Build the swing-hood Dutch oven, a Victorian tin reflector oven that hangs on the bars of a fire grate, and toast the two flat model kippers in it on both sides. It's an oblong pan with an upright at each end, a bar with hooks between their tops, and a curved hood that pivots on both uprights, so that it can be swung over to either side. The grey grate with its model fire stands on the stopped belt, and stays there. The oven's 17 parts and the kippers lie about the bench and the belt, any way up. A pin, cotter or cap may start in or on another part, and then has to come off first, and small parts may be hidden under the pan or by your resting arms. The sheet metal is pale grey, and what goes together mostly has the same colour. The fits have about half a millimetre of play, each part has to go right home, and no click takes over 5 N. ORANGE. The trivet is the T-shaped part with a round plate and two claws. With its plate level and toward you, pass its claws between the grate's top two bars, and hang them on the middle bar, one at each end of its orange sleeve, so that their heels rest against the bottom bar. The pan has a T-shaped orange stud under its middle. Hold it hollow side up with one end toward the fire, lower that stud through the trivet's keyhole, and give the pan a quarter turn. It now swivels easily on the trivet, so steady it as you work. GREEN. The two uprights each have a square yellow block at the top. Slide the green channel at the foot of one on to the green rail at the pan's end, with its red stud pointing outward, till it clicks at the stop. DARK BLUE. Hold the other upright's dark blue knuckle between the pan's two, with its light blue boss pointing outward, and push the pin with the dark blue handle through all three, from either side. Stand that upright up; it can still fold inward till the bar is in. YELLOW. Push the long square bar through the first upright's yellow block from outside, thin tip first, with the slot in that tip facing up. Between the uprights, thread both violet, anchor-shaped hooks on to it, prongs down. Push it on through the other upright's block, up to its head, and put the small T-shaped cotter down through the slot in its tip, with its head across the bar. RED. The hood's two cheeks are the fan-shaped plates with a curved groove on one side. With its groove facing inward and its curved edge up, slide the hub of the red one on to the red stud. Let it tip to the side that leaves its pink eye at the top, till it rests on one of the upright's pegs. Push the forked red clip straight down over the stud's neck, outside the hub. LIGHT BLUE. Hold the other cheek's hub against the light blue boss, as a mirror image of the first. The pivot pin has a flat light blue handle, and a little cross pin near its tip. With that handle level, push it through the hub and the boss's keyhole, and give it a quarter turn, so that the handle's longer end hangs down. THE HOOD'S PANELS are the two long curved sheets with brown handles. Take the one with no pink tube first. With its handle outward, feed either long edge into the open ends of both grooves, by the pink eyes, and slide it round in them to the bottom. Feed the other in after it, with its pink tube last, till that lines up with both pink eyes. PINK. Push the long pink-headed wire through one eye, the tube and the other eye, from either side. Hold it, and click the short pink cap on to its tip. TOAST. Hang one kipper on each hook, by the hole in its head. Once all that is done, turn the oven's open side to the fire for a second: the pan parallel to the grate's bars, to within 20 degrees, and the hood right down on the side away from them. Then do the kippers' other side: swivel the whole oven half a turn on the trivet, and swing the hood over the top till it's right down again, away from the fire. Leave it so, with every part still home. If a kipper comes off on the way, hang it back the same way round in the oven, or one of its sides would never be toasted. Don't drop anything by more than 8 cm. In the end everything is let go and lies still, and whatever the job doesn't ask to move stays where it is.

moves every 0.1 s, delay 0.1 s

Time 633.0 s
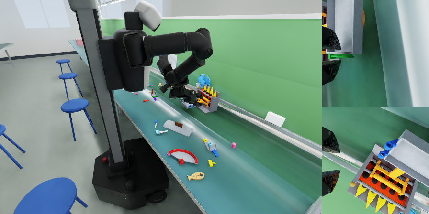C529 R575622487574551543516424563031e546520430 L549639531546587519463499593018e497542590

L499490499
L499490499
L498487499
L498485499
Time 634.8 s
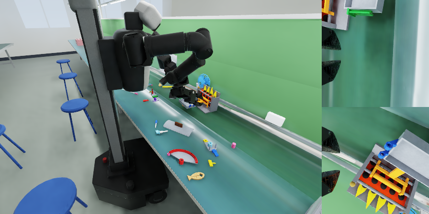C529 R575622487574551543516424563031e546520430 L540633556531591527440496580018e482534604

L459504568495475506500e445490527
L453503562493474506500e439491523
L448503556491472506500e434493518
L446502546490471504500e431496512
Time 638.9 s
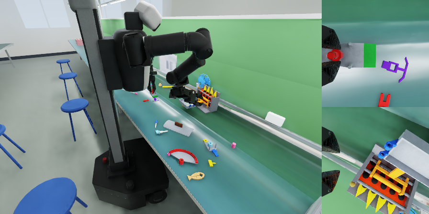C529 R575622487574551543516424563031e546520430 L481652585512596475410499456020e402540604

L500494500
L500488500
L501485500
L501489501
L501489501
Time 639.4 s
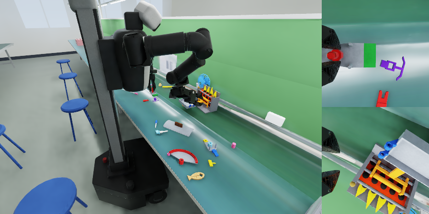C529 R575622487574551543516424563031e546520430 L481648585512596475410499456020e400539603

L500486501
L501484500
L501489500
L500495500
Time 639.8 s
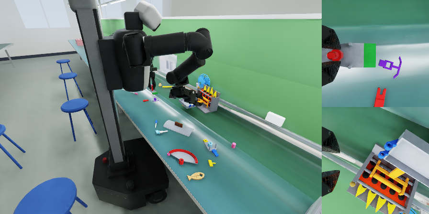C529 R575622487574551543516424563031e546520430 L481643585512596475410499456020e398539601

hold
hold
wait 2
R500501501499501502500e500498501
R499503504498505506500e500497504
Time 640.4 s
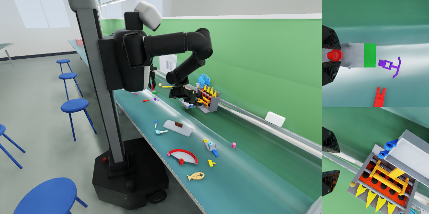C529 R575622486574552542517425563031e546520430 L481642585512596475410499455020e398538601

R496504510498509510500e500495507
R491505516498512515500e500493510
R483503521498512519500e499491511
R474500524498512521500e499490511
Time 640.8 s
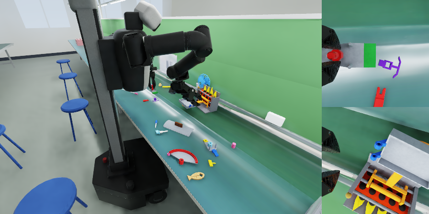C529 R572625489568567529539433563031e546518433 L481642585512596475410499455020e398538601

R466496525498510521500e499491512
R463493526499508520500e499491510
R467491522499505517500e499493508
R479493515500503511500e499495504
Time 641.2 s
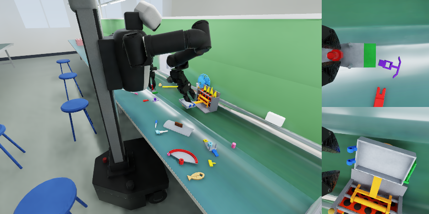C529 R557625497548586518565451558031e546514436 L481642585512596475410499455020e398538601

R492496507500501504500e500498502
R498499501
hold
hold
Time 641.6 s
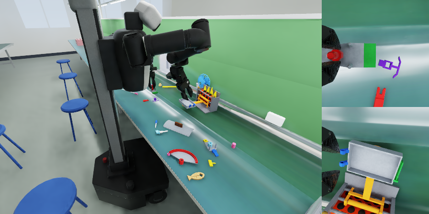C529 R554623500544588518569455557031e546513437 L481642585512596475410499455020e397538601

hold
hold
hold
R500502502e500502501
R502504505500502502500e500503502
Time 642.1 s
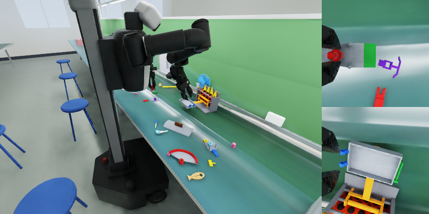C529 R554623500543588518569455557031e546513437 L481642585512596475410499455020e397538601

R505507508499504505500e500505504
R508509512499505507500e500507505
R510510515499506508500e500509506
R511511515499507509500e500511507
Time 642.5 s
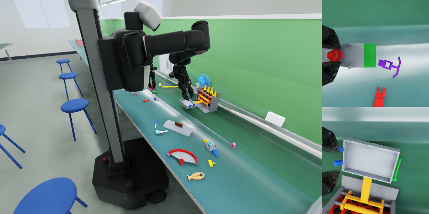C529 R556626503537592514575462554031e546515439 L481642585512596475410499455020e397538601

R512511516499507510500e500512508
R512510515498507512500e499513509
R512509513497507512500e499513509
R512507511498507511500e499513509
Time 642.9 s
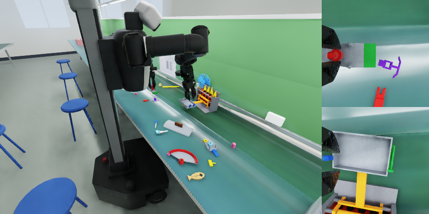C529 R561630509523597508585476547031e545520442 L481642585512596475410499455020e397538601

R510506508498506511500e499512508
R509504505497506511500e498512508
R507502503497505509500e498511507
R505501502498504508500e498509506
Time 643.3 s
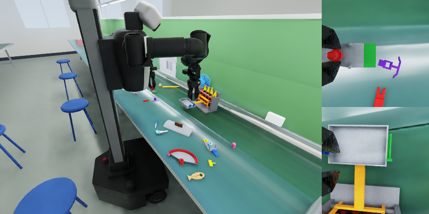C529 R565632512508600502591492540031e545524445 L481642585512596475410499455020e397538601

R503501501499503506500e499507504
R502501500499502503500e499504502
Re499502502
hold
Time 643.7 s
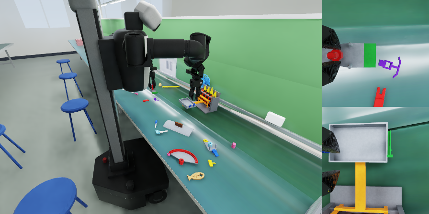C529 R566632512501600500593499537031e545527446 L481642585512596475410499455020e397538601

hold
hold
hold
R500504500500500500483
R500507500500500500483
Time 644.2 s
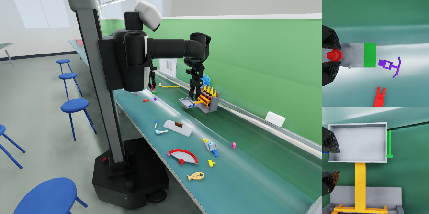C529 R566632512500600500593500537029e544527447 L481642585512596475410499455020e397538601

R500508500500500500488
R501507500500500500495
R501507500
R501507499e499510498
